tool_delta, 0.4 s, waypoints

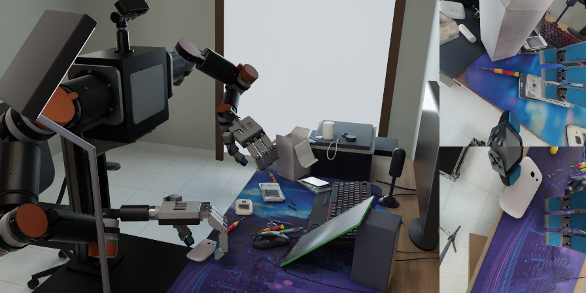R -57 721 1130, 12 99 -10, -82 15 55, 64, tips -100 -56 142, -116 -135 144, -88 -151 140, -62 -168 138. L 130 663 1622, 37 90 24, 76 -14 -64, 57, tips -101 59 139, -109 131 141, -82 147 140, -51 156 134. Camera 754, 0 34 94, 100 0 0

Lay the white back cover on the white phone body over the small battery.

R501505518500500500502t500500500i500500500m500500500r500500500 L500500500500500500501t501501500i500500500r500500500
